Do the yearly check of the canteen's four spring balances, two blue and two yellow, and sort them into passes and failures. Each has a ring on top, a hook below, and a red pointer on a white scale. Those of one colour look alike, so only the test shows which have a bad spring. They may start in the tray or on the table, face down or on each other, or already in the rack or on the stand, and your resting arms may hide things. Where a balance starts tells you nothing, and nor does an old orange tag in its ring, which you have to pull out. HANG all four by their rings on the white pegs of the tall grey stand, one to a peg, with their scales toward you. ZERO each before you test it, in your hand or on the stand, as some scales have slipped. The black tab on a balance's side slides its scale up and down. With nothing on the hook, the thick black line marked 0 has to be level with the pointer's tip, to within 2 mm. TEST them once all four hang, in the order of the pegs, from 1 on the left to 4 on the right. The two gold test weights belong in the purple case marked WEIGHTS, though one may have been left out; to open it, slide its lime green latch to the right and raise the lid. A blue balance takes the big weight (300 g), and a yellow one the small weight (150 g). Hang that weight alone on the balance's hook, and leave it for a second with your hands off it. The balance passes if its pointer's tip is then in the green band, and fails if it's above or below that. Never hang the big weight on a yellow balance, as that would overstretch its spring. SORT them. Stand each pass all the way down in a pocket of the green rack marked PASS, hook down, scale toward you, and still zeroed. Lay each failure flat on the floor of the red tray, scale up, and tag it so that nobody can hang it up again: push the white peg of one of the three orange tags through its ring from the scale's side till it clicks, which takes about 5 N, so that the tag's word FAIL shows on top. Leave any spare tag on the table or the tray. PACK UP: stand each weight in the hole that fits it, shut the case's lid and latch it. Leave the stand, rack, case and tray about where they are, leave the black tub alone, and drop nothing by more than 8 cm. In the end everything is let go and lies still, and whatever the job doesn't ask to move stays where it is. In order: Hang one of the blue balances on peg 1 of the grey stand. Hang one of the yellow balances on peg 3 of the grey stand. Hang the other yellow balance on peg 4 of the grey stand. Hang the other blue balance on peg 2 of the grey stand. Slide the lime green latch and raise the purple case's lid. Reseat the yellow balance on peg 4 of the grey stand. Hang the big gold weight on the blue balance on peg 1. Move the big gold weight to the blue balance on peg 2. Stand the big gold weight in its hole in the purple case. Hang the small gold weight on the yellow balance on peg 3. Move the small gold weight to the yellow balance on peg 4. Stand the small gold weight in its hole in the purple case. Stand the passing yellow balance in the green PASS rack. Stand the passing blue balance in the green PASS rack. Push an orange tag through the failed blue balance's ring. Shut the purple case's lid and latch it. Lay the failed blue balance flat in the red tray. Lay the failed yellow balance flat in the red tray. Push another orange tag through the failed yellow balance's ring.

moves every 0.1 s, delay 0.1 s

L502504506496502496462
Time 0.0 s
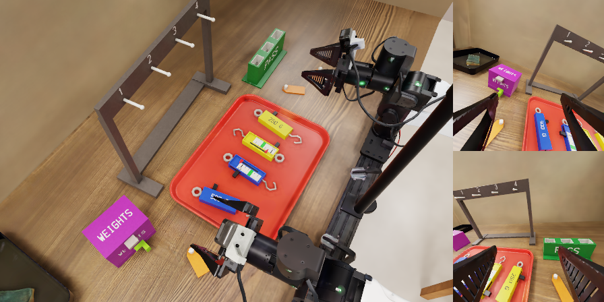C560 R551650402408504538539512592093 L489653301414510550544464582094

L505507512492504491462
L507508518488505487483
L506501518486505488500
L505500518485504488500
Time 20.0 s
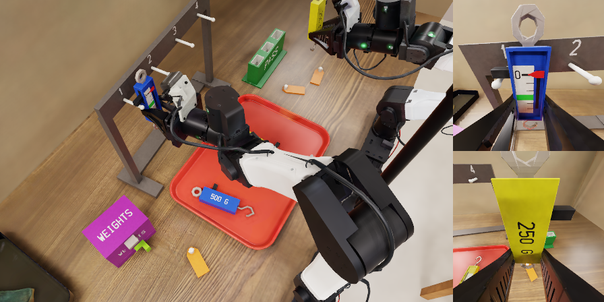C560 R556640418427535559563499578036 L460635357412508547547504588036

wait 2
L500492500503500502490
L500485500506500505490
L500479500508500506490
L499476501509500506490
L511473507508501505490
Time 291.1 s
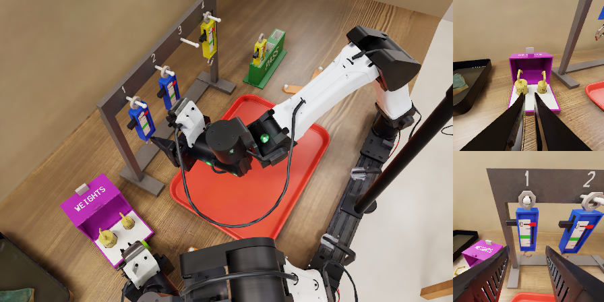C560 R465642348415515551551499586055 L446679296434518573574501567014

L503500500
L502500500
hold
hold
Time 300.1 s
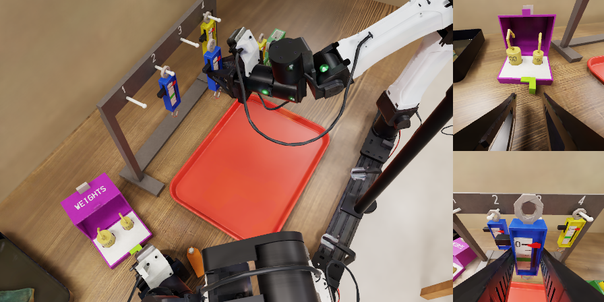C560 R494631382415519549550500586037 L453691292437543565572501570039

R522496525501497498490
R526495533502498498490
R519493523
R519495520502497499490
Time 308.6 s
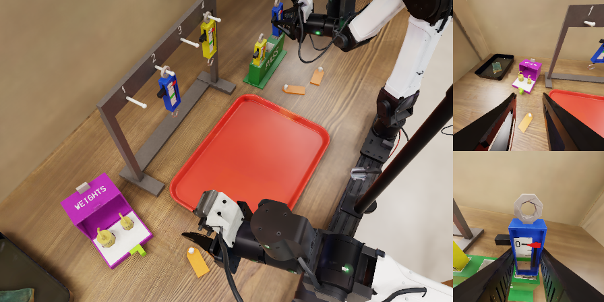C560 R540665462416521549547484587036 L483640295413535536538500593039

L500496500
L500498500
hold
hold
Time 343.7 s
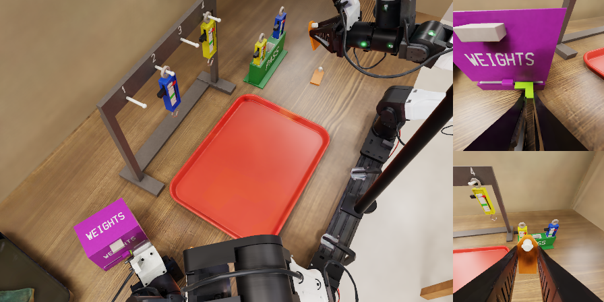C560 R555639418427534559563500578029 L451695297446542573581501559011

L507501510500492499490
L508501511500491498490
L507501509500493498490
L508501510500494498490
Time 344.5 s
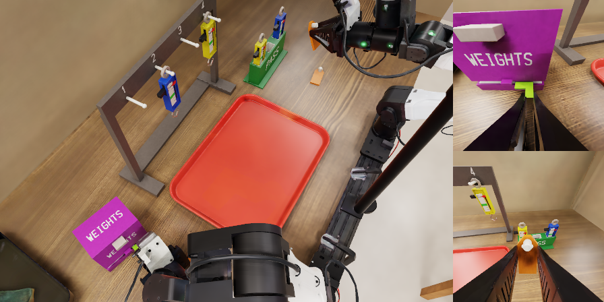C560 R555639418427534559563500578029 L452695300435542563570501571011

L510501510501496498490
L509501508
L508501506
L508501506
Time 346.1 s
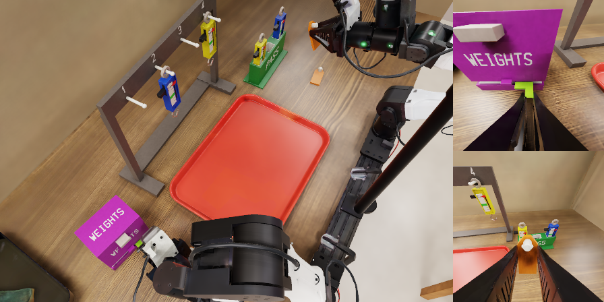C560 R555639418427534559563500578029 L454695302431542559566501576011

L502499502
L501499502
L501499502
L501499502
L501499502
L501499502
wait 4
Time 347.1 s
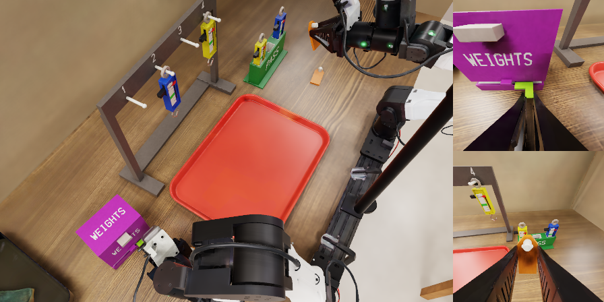C560 R555639418427534559563500578029 L454695302432542560566501575011

hold
hold
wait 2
L499499500500500500523
L499500500500500500523
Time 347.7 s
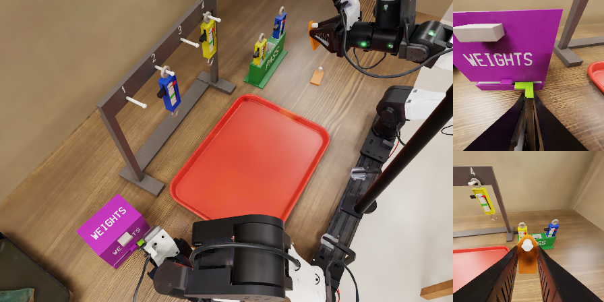C560 R555639418427534559563500578029 L455695303433542561567500574014

L498500498499499500517
L493501492497495501500
L493501491497495501500
L493501491497495501500
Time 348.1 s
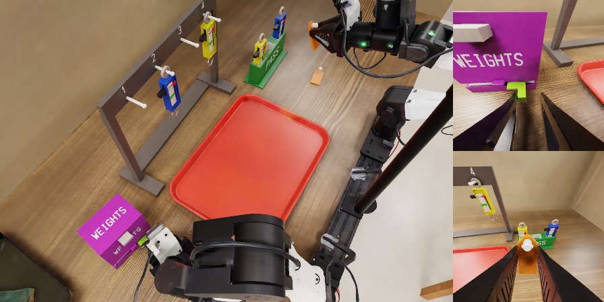C560 R555639418427534559563500578029 L457694305436541565570498571033

L499495482497494501500
L505489472498493501500
L502473470501494505520
L494460472503497509520
L486449477505499512510
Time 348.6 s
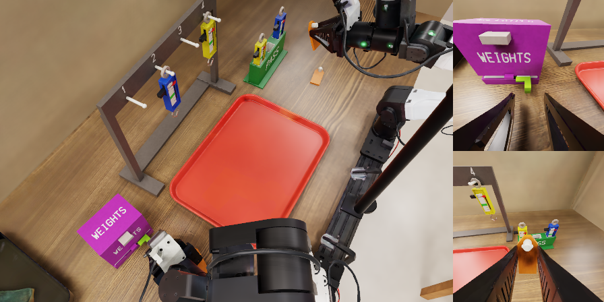C560 R555639418427534559563500578029 L459690299434541563567496574048

L483445479506501513500
L482460487504500511500
L482475494503500508500
L486489499501499504500
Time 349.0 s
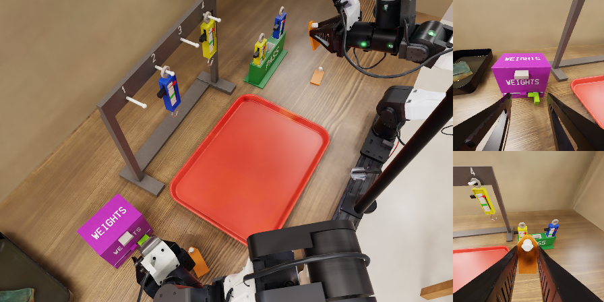C560 R555639418427534559563500578029 L456676295431530566569498573053

L484492499501497504500
L484494498500496503500
L485497496500496501500
L486499493499496501500
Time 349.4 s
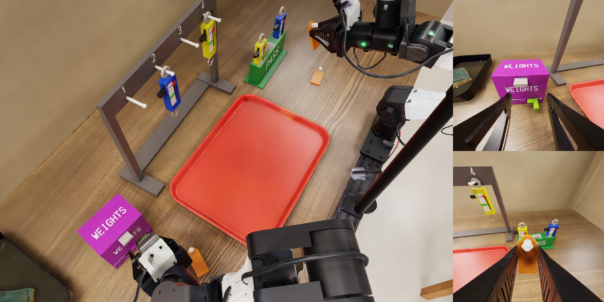C560 R555639418427534559563500578029 L455673297432527568570498571053

L487500492499495501500
L488501492499495501500
L489501492499495501500
L489501492498495501500
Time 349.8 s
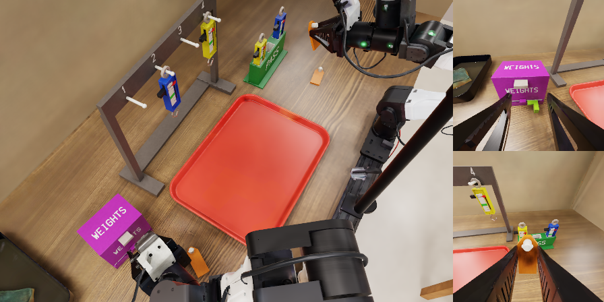C560 R555639418427534559563500578029 L454673297431526568570498571053

L490500493498496501500
L492500494499497501500
L496501496
L499501498
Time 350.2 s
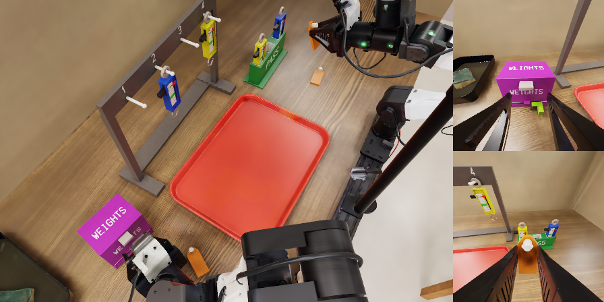C560 R555639418427534559563500578029 L452673296430527566568499573053

hold
hold
hold
L491500506499498501500
L482502511499496501500
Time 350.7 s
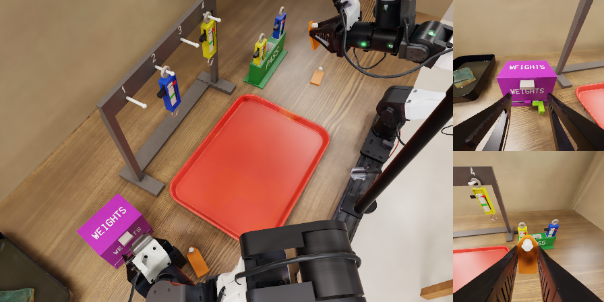C560 R555639418427534559563500578029 L451673295428526565567500574053

L480505513500496500500
L483508511500497498500
L490506506501497498500
L495503503
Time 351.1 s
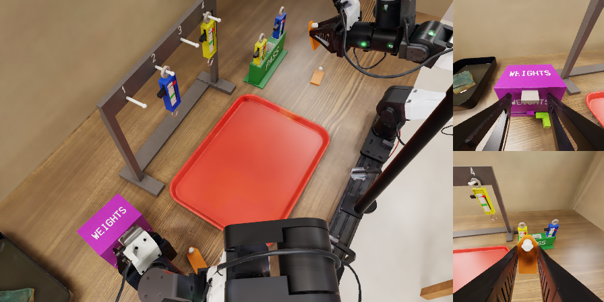C560 R555639418427534559563500578029 L446674299427526563566501575053

L499502501
L500502501
L501502502
L501502502
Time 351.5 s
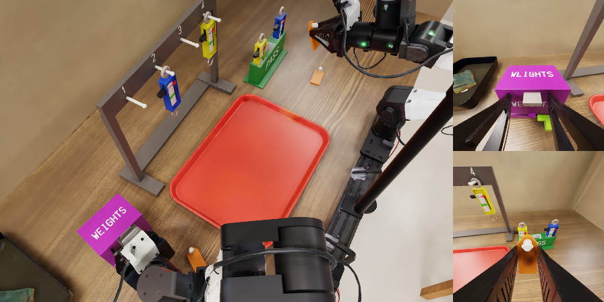C560 R555639418427534559563500578029 L445675299426526562564501577053

L501502502
L501501502
L500501501500501500495
L500501501500501500495
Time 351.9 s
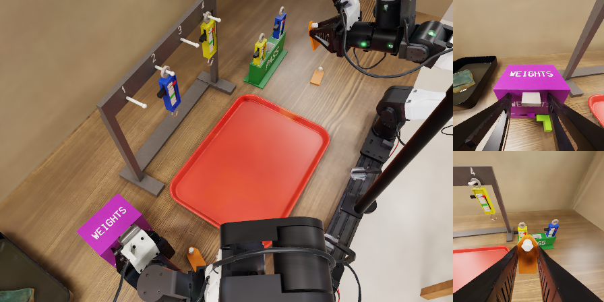C560 R555639418427534559563500578029 L445675299426526562564500577052

L500500500500501500494
L500498500500501500494
L500498500500500500494
L500499500500500500494
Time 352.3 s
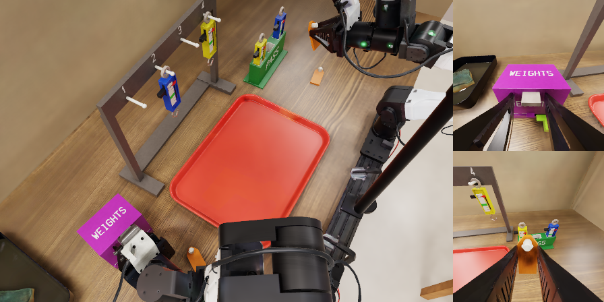C560 R555639418427534559563500578029 L445675300426526562564500577043

L501499500500500500494
L501499500500501500494
L501499500500501500494
L500498501500501501494
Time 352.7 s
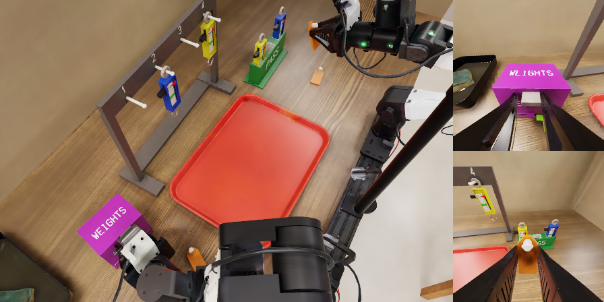C560 R555639418427534559563500578029 L445676300426527562564500576035

L500497501500500501494
L500498500500500501494
L500498500500500501494
L499498499499500501494
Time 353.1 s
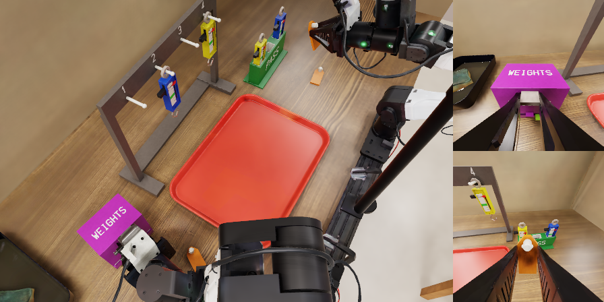C560 R555639418427534559563500578029 L445676300427527563565499576026

L499498499499499501494
L499498499499499501495
L499498499499499501495
L505506492502498502507
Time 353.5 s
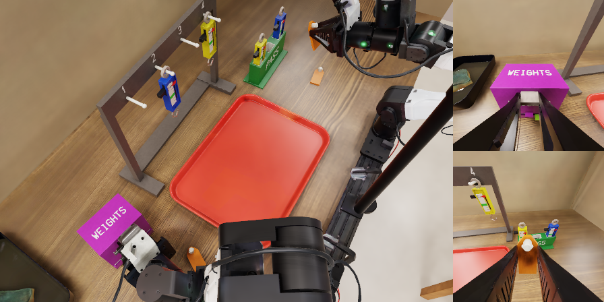C560 R555639418427534559563500578029 L445676300427527563565499576026

L511515485504497503500
L513519487505498502500
L513522488504499499500
L507516496502500499500
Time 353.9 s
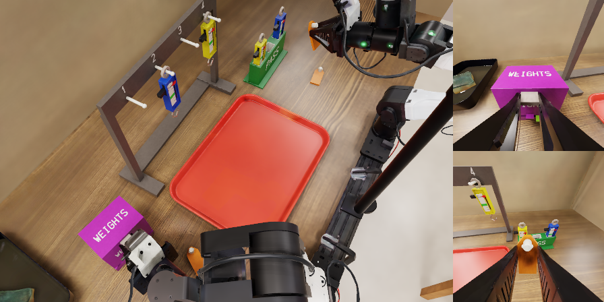C560 R555639418427534559563500578029 L447676298425518563565501576027

L503511501501501499500
L502510501
L502510501
L502510501
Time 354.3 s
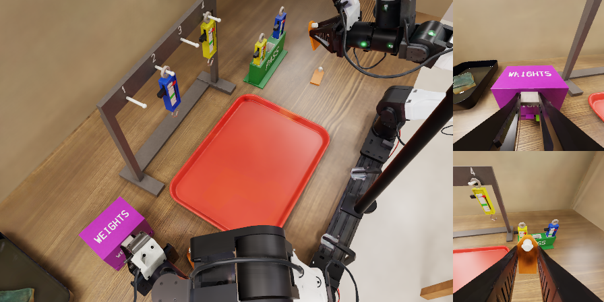C560 R555639418427534559563500578029 L447676298425516564565502576027

L502510500
L502510500
L502510500
L502510501500500497500
L502509500500500497500
L501509500500500497500
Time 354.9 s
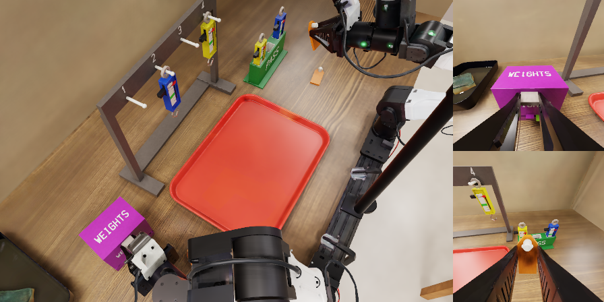C560 R555639418427534559563500578029 L447677298425515564565502576026

L501509499500500497500
L501509499499500497500
L501509500499500497500
L501508500499500497500
L501508500499500497500
L501508499499499497523
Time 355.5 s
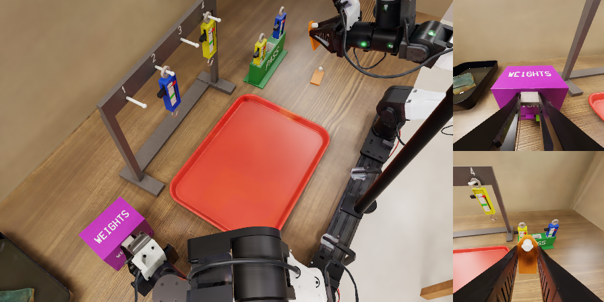C560 R555639418427534559563500578029 L447677298425515564565502576026

L501508499499499497523
L501503499500499499512
hold
hold
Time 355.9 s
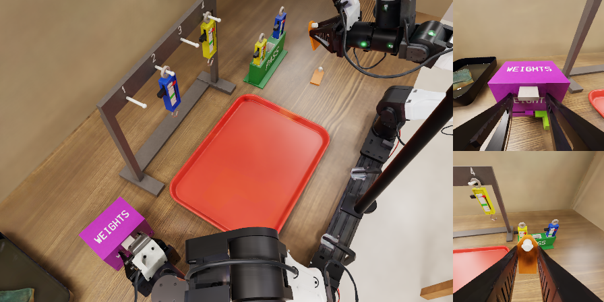C560 R555639418427534559563500578029 L447679298425518564565500576048

hold
L511498492500500499500
L522497484499501498500
L528504483494501493517
L525505488490502491517
L517500496491504497508
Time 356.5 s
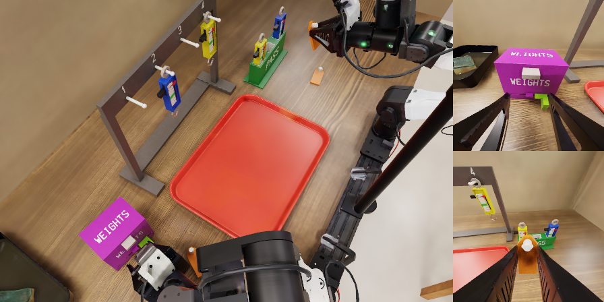C560 R555639418427534559563500578029 L453684293427529561563495578061

L512499496490503499500
L512506496490502496500
L510504495490501496500
L505501494491501498500
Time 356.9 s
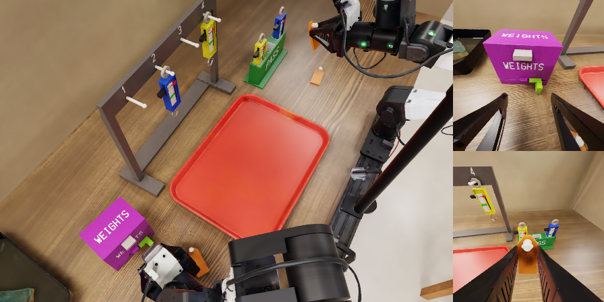C560 R555639418427534559563500578029 L459687292432542560564495576065

L500499498493501501500
L494496501494501503500
L492496503496500503500
L492497505497500502500
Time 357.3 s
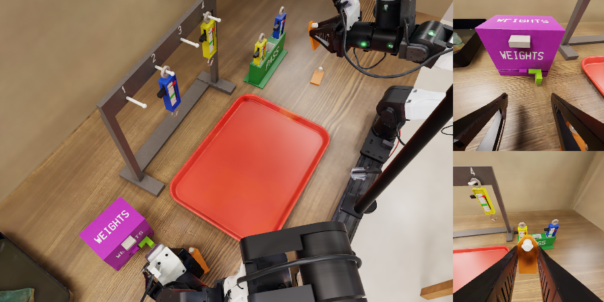C560 R555639418427534559563500578029 L460690291434549557564497577065

L493499506497501501500
L493498504
L495499502
L497499502
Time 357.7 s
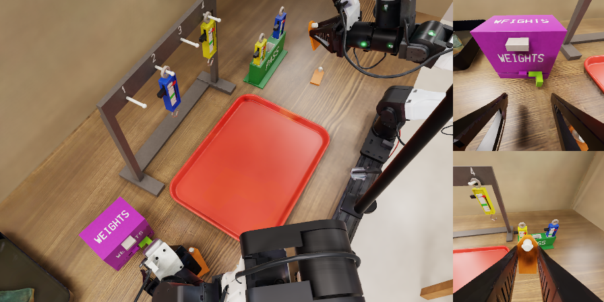C560 R555639418427534559563500578029 L459690292434550556564500577065

L498499502
L498498503
L498498503
L498498502
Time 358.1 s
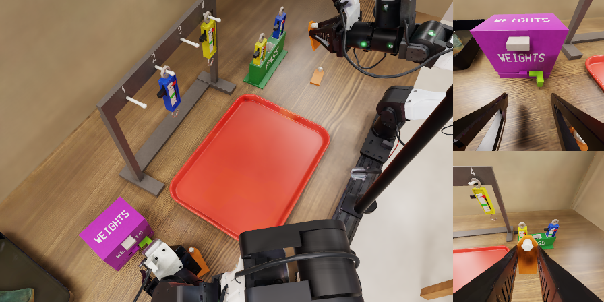C560 R555639418427534559563500578029 L459690292434550555564501576065

L499499501
hold
hold
hold
L492491497499500498460
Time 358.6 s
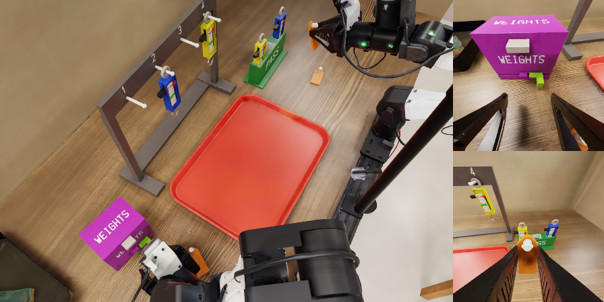C560 R555639418427534559563500578029 L458690292434550556565501576065

L485482494498500497460
L472463487496499500470
L464451480494499502488
L461446487493500501494
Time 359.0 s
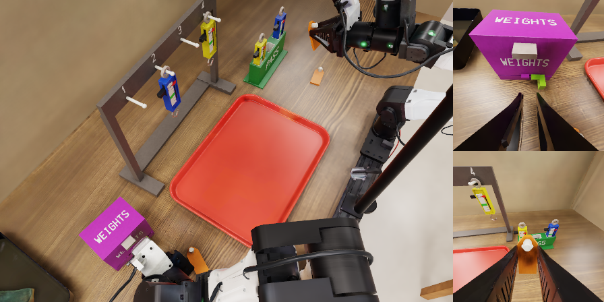C560 R555639418427534559563500578029 L455687292441559556565494575017

L461445496491500501500
L470455514492500502500
L480466528493500502500
L490479526495498501500
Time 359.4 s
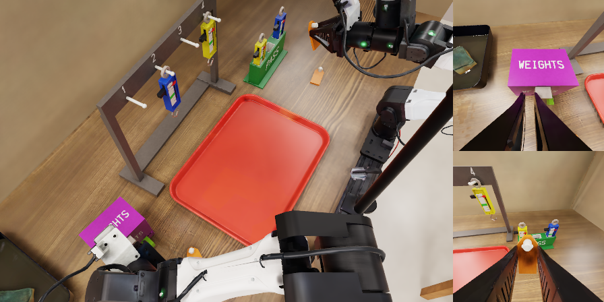C560 R555639418427534559563500578029 L445673294445565553568497574014

L493489518497495500500
L494496512498494501500
L495503506499495501500
L495509501500495501500
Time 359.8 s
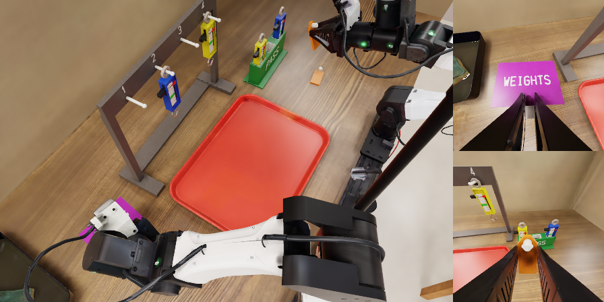C560 R555639418427534559563500578029 L444671302446567551568500573014

L499517496500496499500
L503524496500496497500
L506521497500497496500
L506516497500497496500
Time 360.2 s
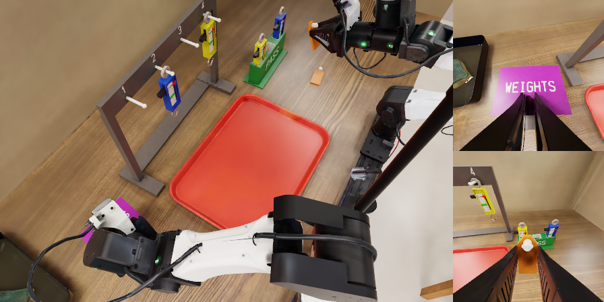C560 R555639418427534559563500578029 L441673303443565550567502574014

L507513497500498496500
L507513497500498496500
L507513497500498496500
L507513497500498496500
L507513497499498496500
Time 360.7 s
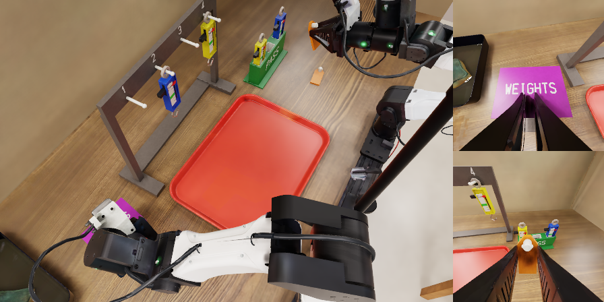C560 R555639418427534559563500578029 L441673303442565550567502574014

L507513497499498496500
L505490491500497499500
L503467485500497502500
L512466478501498504540
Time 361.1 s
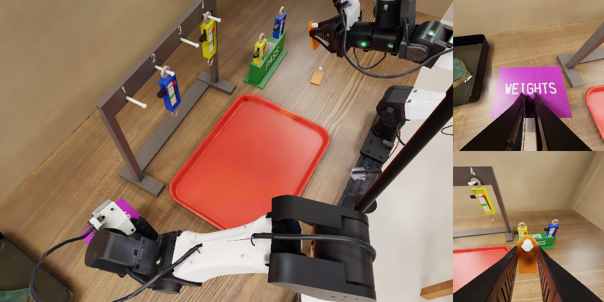C560 R555639418427534559563500578029 L442673302443566550566500575014

L515467474503498509540
L518486480504501511530
L520506489505503509512
L520518494505505507506
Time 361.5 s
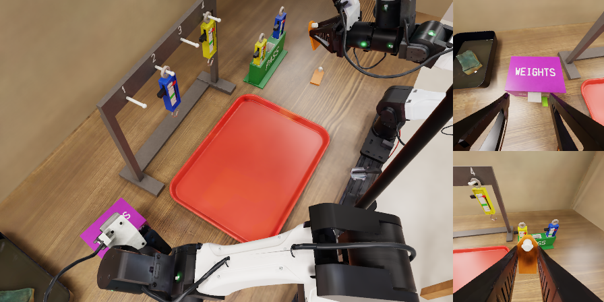C560 R555639418427534559563500578029 L449672294438562548562501578064

L521521494506505506500
L519520495506505507500
L518521497505504505500
L517517499505504504500
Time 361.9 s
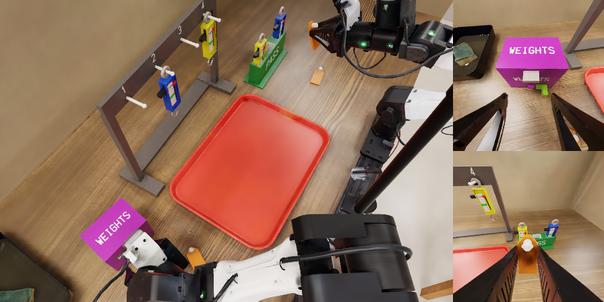C560 R555639418427534559563500578029 L455680291436557551563501578065

L512511499504504504500
L509507499504504504500
L506504499503503504500
L503502502502503504500
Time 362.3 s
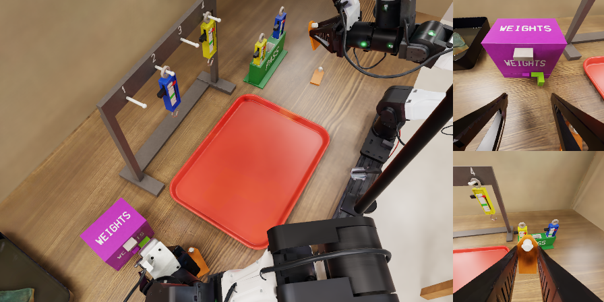C560 R555639418427534559563500578029 L459687290436555554564499577065

L499500504502503504500
L497500505502502504500
L497500506502502504500
L498501506502502503500
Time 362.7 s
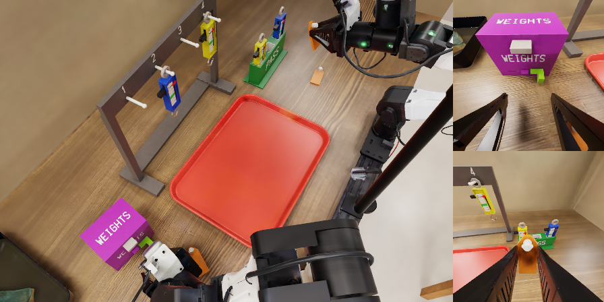C560 R555639418427534559563500578029 L460690290435553554564500577065

L498499506502502502500
L498497505502502502500
L497494503502501503500
L497493503502501502500
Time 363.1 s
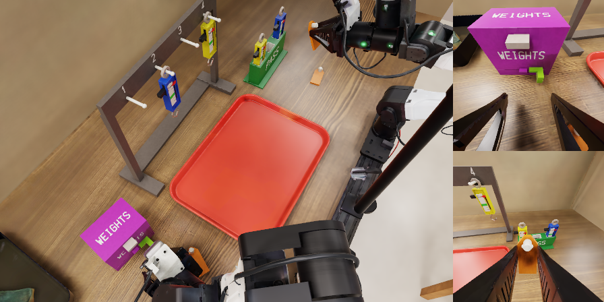C560 R555639418427534559563500578029 L460692291435552555564500576065

L498493503
L497493503
L497493503501502502500
L497493502
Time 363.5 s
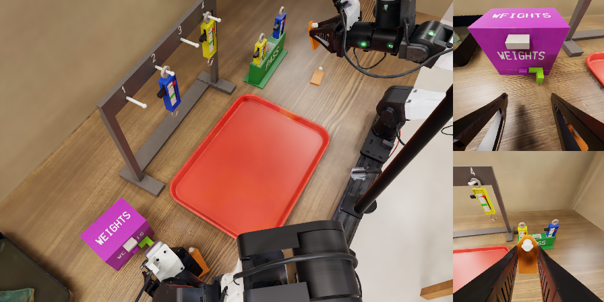C560 R555639418427534559563500578029 L460692292435552555564500577065

L497494502
L496493501500501503500
L496493500500500503500
L496494500
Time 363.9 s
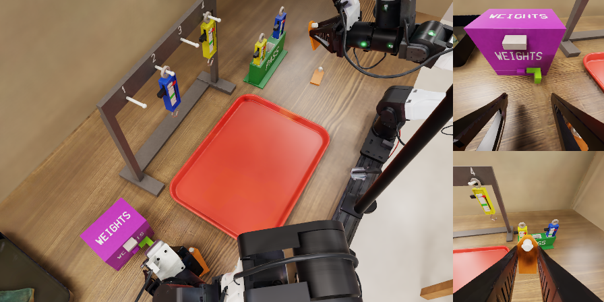C560 R555639418427534559563500578029 L460691292436551557565499576065

L496496499
L497498499
L497498499
hold
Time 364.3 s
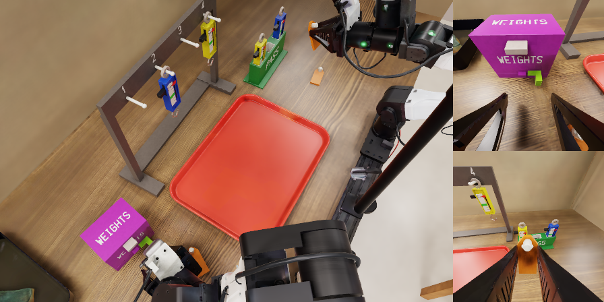C560 R555639418427534559563500578029 L459690292435550557565500576065

hold
hold
L489501504500500502500
L478501509500500503500
L477510512
